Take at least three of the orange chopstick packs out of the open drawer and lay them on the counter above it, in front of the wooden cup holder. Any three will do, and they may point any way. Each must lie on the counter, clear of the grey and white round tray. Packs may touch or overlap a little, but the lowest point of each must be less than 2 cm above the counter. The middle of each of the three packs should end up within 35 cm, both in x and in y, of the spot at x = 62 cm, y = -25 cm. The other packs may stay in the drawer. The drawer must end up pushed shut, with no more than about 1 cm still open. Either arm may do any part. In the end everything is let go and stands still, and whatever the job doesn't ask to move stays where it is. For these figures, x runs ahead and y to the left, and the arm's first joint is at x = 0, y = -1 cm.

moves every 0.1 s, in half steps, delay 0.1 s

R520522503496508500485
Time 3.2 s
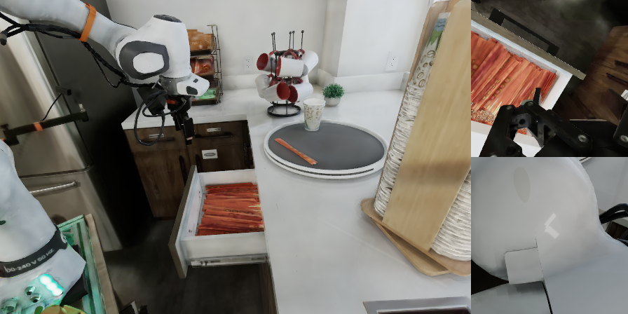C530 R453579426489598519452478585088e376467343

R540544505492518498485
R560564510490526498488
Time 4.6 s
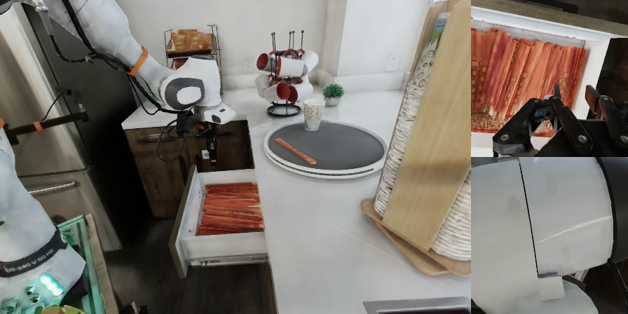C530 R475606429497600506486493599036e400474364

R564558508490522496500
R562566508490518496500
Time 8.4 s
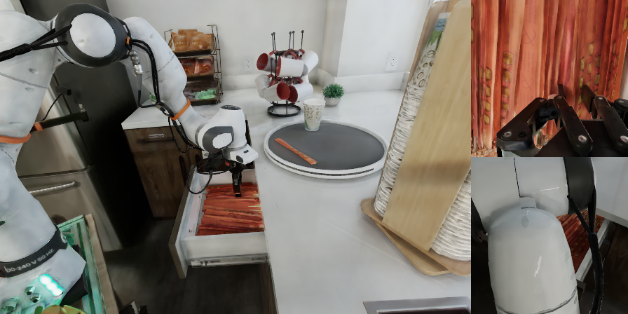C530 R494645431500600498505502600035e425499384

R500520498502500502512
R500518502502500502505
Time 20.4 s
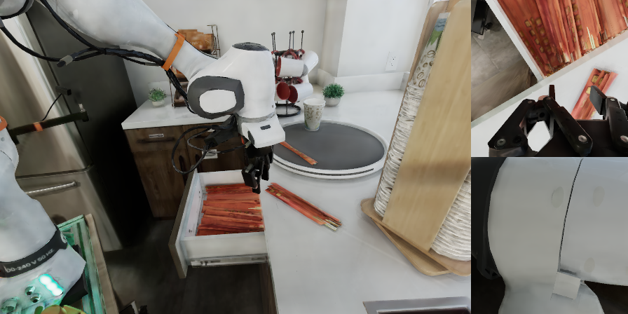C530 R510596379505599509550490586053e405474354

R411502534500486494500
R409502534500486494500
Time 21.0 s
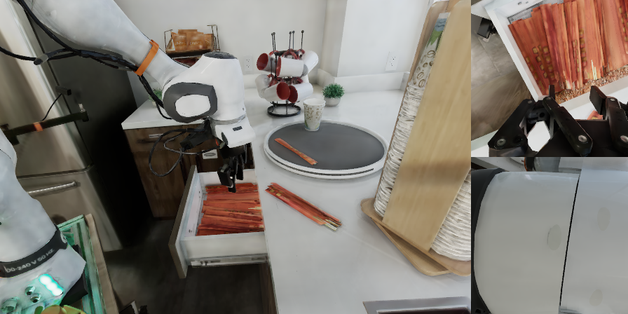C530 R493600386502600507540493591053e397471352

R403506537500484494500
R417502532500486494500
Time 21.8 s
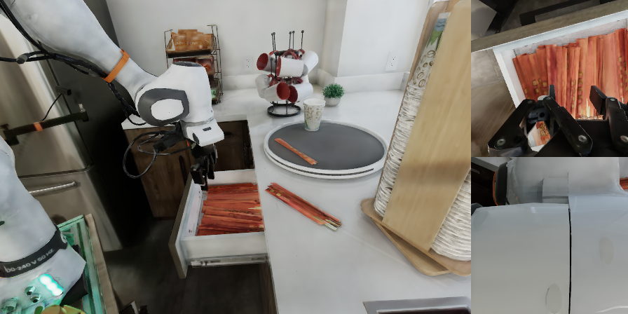C530 R471604396500600504525496597053e389468349

R407506534500484494500
R421504528502486494500
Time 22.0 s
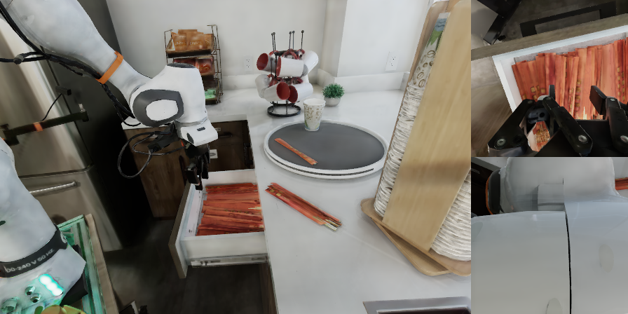C530 R466606398499600503522497598053e387468348

R419504530502486494500
R417504530502484494500
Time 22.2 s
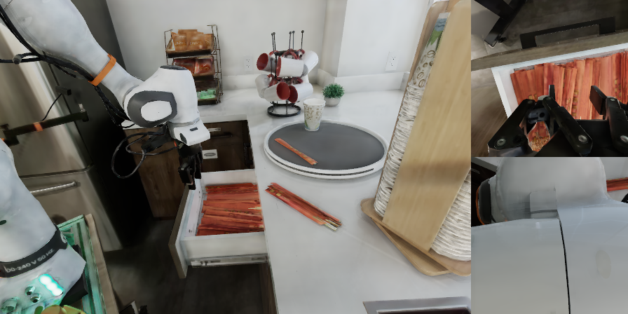C530 R460607401498600502518498598053e386468348

R409506534500484494500
R423504528502486492500
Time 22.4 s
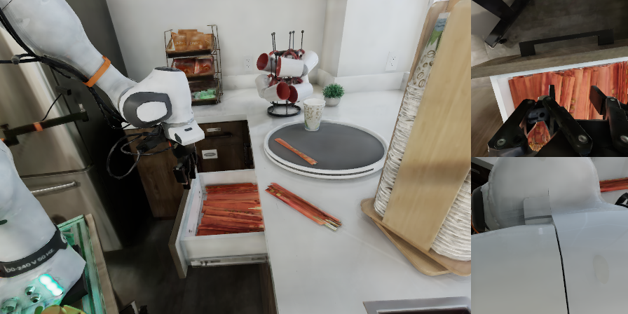C530 R455608403498600501514499599053e384468348

R423510528502486492500
R421516526502486494500
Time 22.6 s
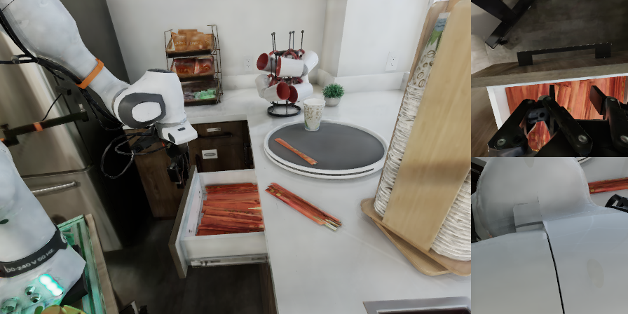C530 R449609406498600500510500599053e383467348

R415522530502484494500
R431516522502488494500
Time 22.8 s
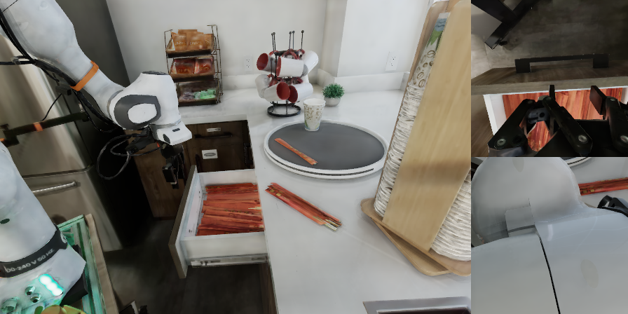C530 R444611408498600499507501600053e382467348

R441534518502490494500
R452554515504492494500
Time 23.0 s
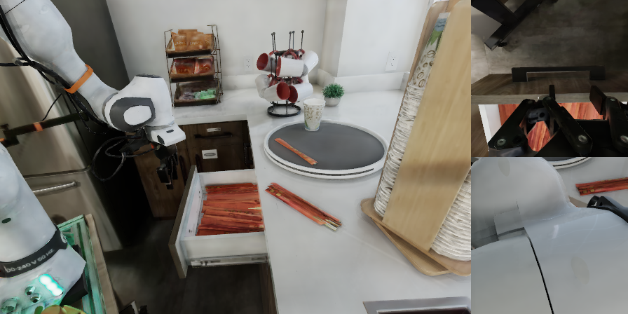C530 R439613410498600499503501600053e382467349

R452574515502492496500
R462566511502494496500
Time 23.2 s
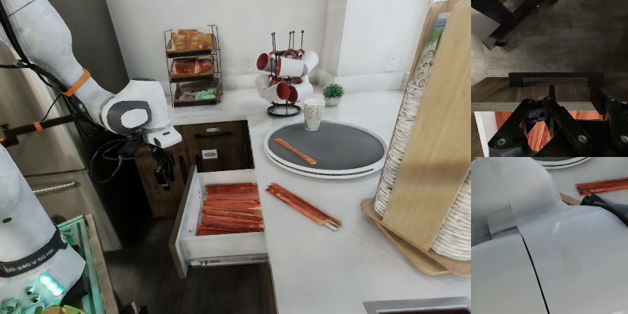C530 R436615411499600499501501600053e383468351

R472576509
R484584508
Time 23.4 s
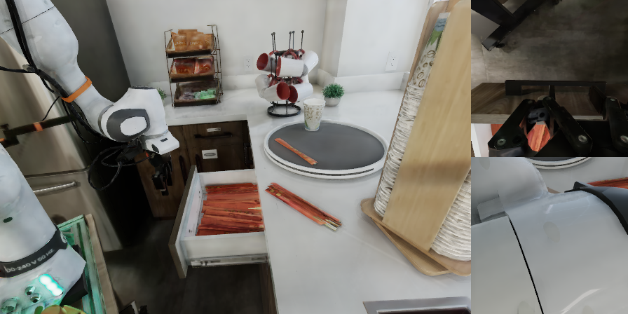C530 R433621412498600499500501600053e385468355

R490594504
R490580504
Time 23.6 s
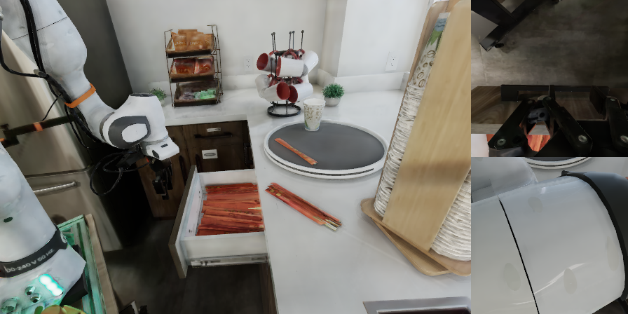C530 R432626412499600499500501600053e389470359

R490584504
R494586508
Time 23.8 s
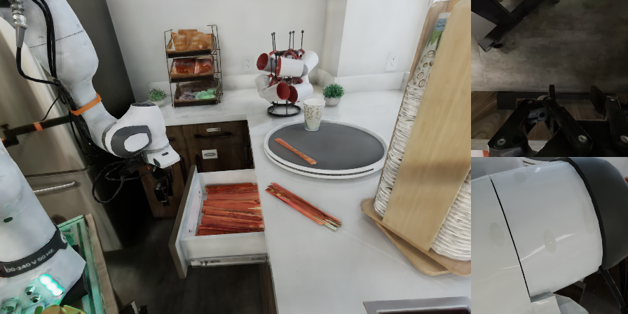C530 R431633412499600499499501600053e394472365

R496594510
R498578510
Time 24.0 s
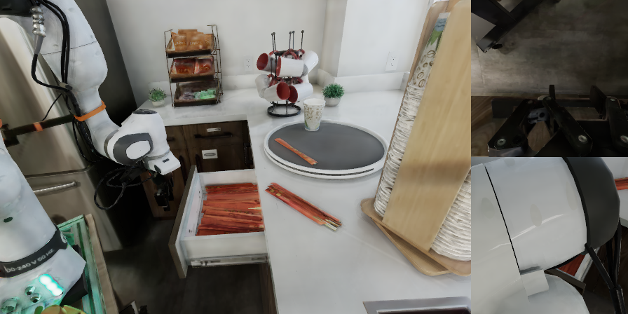C530 R431638412499600499499501600053e398475370

R508554508
R520528509
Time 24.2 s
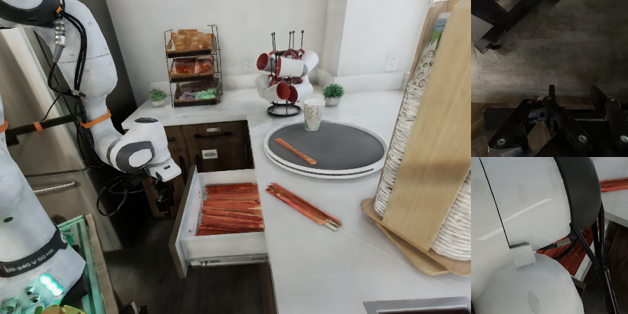C530 R430644412499600498499502600053e402479375

R532508509
R538496507504498496500
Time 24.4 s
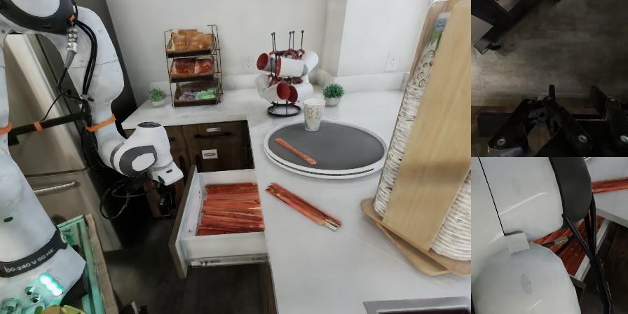C530 R431647412499600498500502600053e404481378

R544494503
R546494499
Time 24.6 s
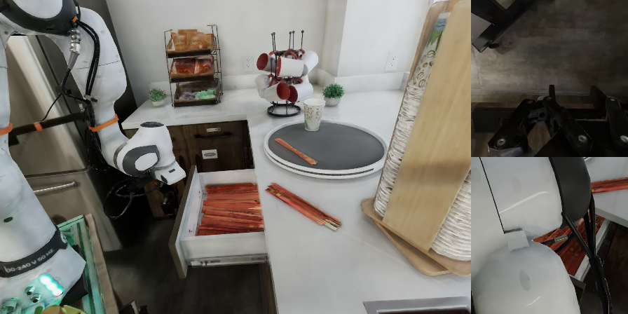C530 R434647413499600499500501600053e405482378

R556496496
R574496496
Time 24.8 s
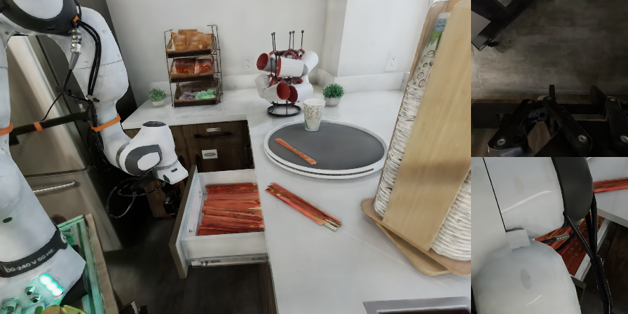C530 R436647413499600498500502600053e406482378

R600496499
R620496499
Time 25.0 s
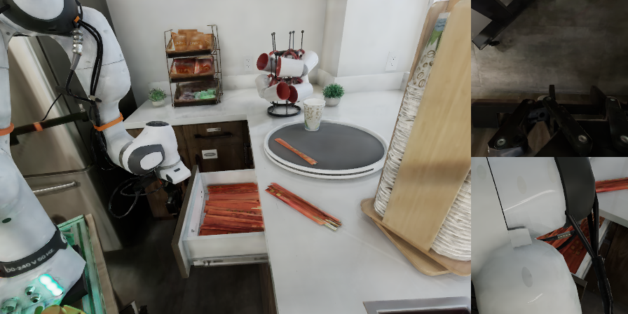C530 R438647413499600498500502600053e407482378

R612496499504498498500
R618496499506498496500
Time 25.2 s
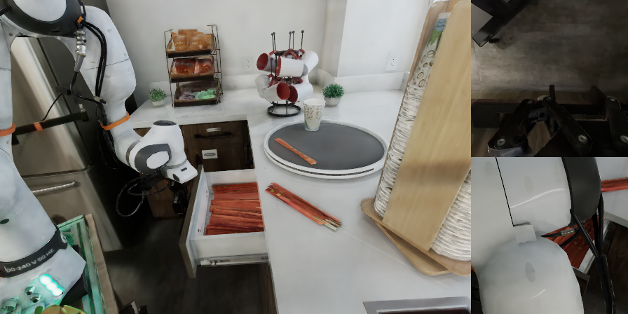C530 R444647413499600498500502600053e409483377

R618496499506498496500
R618496501
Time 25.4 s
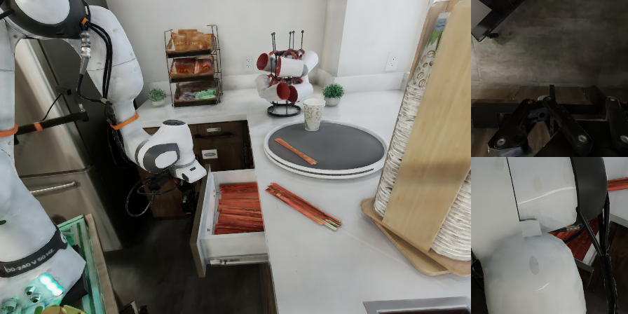C530 R451647413499600498500502600053e412484376

R594496501
R596496503506498496500
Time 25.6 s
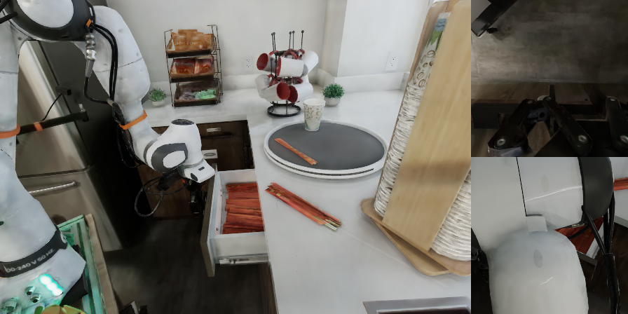C530 R458647413499600499500501600053e415486375

R600496503506498494500
R606496505508496492500
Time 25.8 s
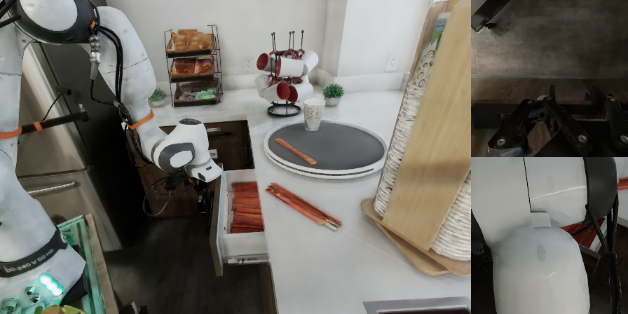C530 R464647413500600499500501600053e417487375

R590496504508498492500
R598496505508498490500
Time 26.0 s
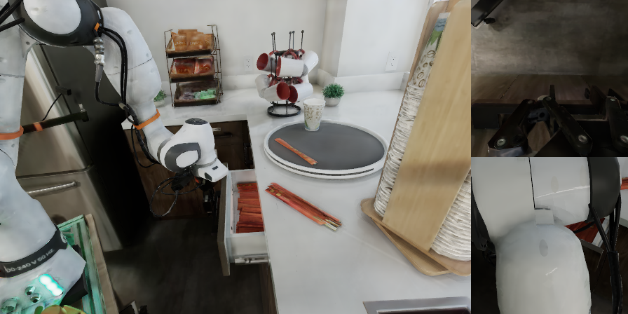C530 R470647413501600500500500600053e419488375

R604496505510498488500
R614496505510498486500
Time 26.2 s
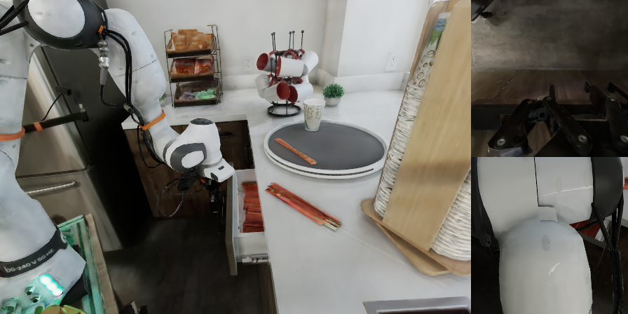C530 R475647413503600501500499600053e421489374

R596496505508498488500
R604496505510498486500
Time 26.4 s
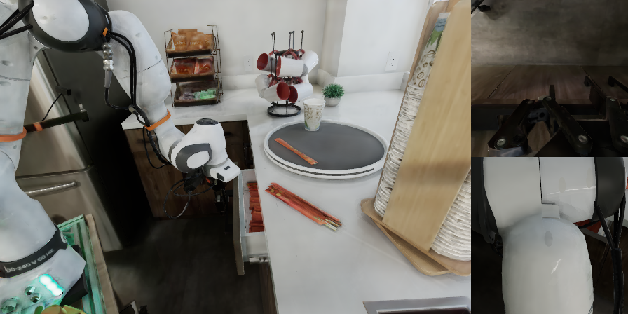C530 R481647413504600502500498600053e423491374

R610496505510498486500
R598496507508498486500
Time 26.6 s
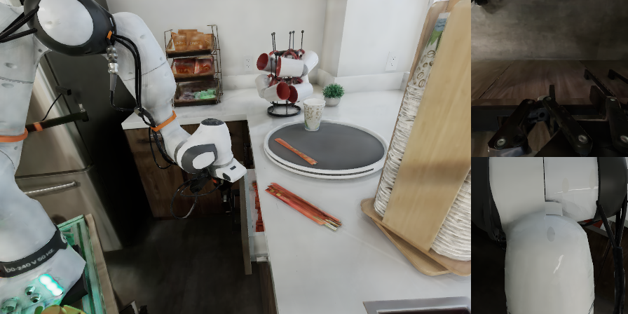C530 R486647413506600503500497600053e425492374

R596496507508498488500
R594494507508498490500
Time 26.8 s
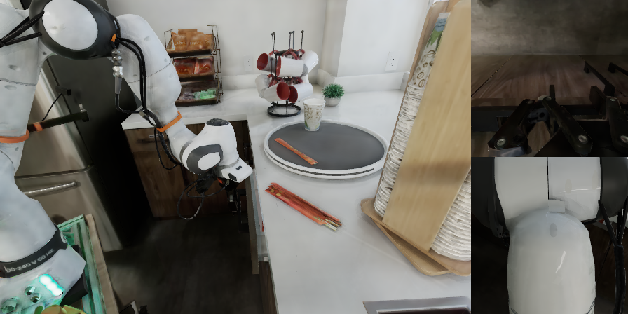C530 R492647413508600504500496600053e427494373

R580494506506498492500
R566494506506498494500
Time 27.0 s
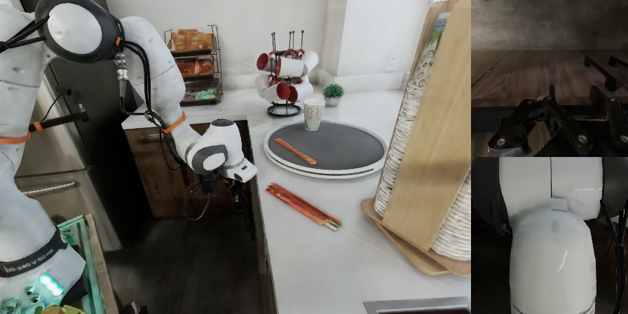C530 R497647413510599504500496600053e428495373

R548494505504498494500
R532494505504496496500
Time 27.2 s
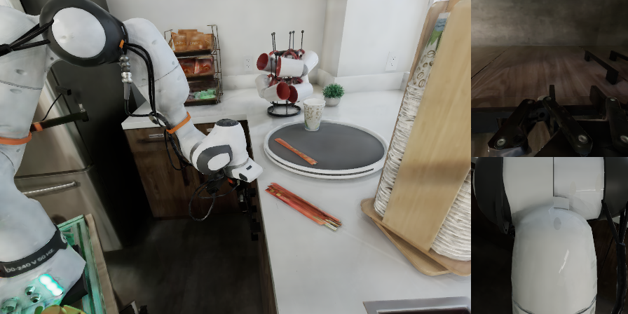C530 R501647413511599505500495600053e430497373

R522494507504496496500
R522492507504496496500
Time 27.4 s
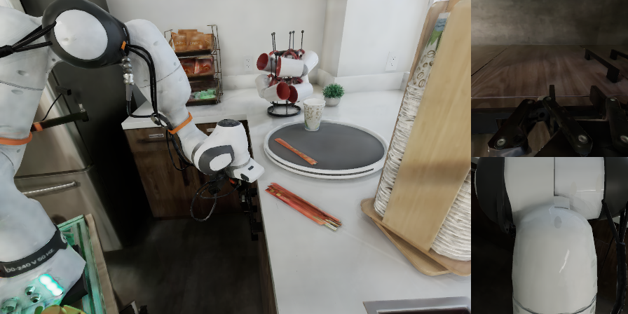C530 R501648413510599504500496600053e430497373

R522490505504498496500
R522490505504498496500
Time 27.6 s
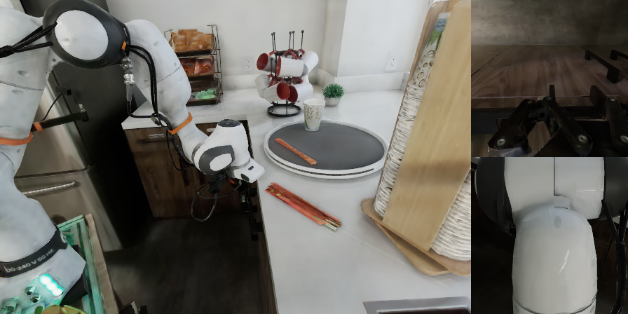C530 R501648413510599504500496600053e430497373

R494478506506498496518
R466466505506500496518
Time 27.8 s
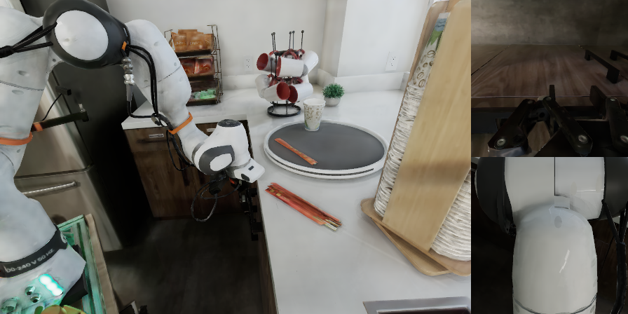C530 R501648413510599505499496600054e430497373

R442454504506500496516
R426416498504500498514
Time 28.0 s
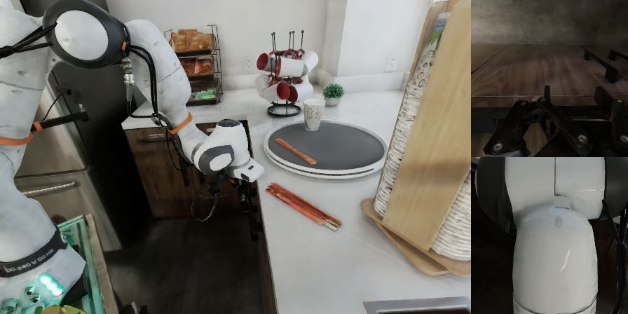C530 R501647414511599505499495600068e430497373

R414382496504500500508
R408354494502502500515
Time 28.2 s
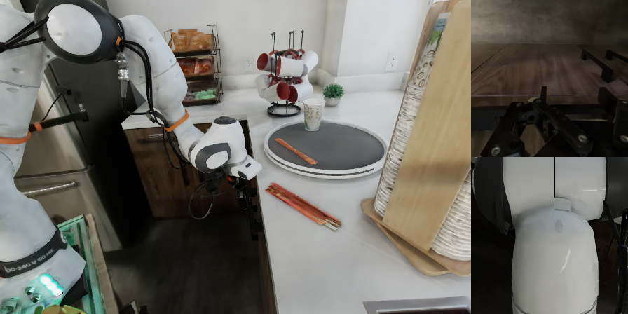C530 R499644415512599507498494600076e427494372

R416380492502502502508
R412376488500504504506
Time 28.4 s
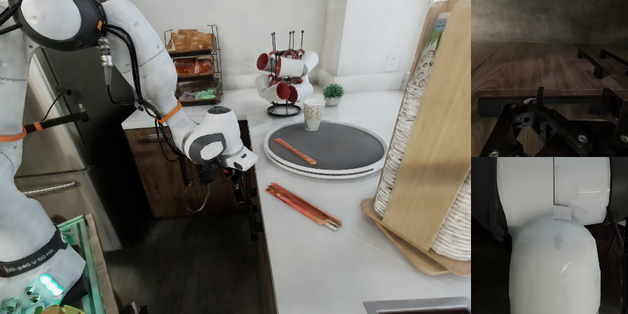C530 R497634415513599508497493600085e422488369

R422418486500504506500
R434450486500504506500
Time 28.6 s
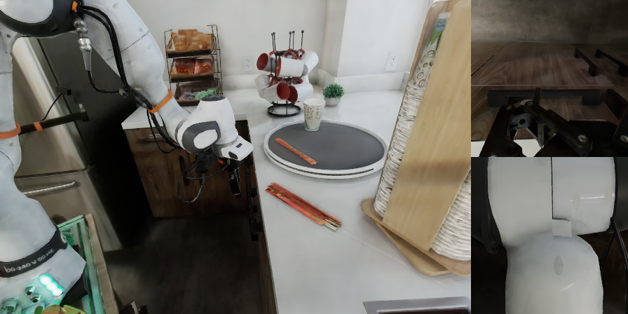C530 R494626415514599508497493600088e416483367

R444476488500504504500
R450492491
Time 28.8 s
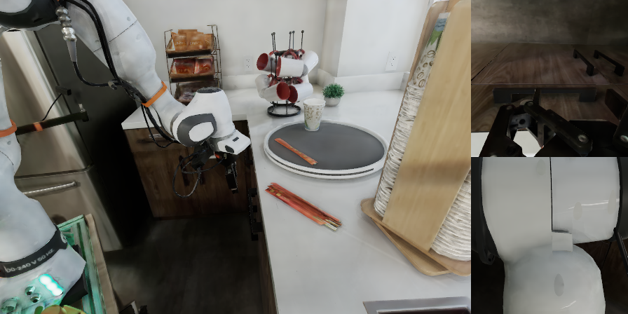C530 R493622415514599508497493600088e413480365

R456498493
R460496495
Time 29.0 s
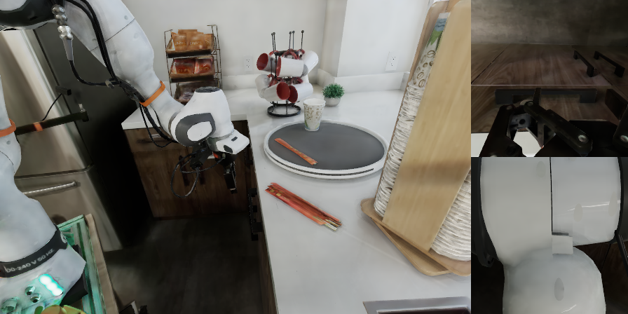C530 R491622414513599507497493600088e412479365

R466494497
R478492497
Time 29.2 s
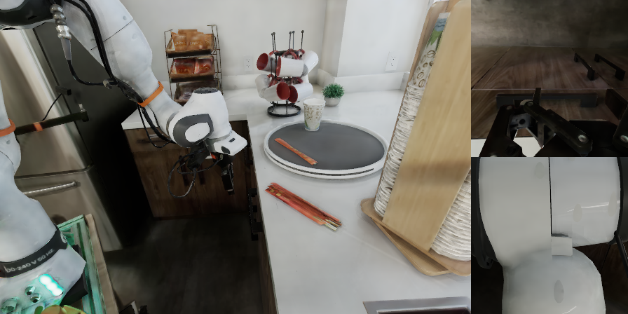C530 R489623414512599507498493600088e411479365

R488492498
R498494498
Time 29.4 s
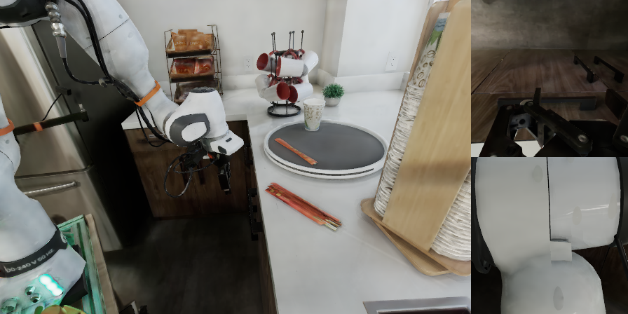C530 R487622414512599507498493600088e410478364

hold
R506502500
